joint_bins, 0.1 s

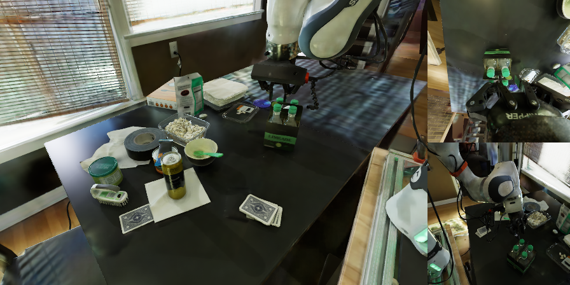R joints -7 -3 -11 -151 -40 152 95, 428 -168 204, 8 -33 -94, 97 23 0, 42. Camera 190 486 526, 50 -63 -60, -80 -60 -4

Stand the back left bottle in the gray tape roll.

128 128 128 128 128 128 128 121
